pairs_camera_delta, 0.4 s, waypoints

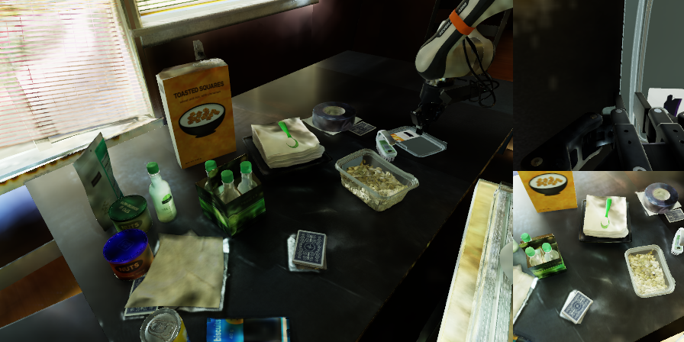R 562 -138 1028, 5 80 60, -92 27 -28, 15. Camera 549, -5 -80 -60

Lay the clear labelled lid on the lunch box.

position x=-11 y=-47 z=-49 rotation rx=-0.3 ry=+0.1 rz=+0.2 grip=-15
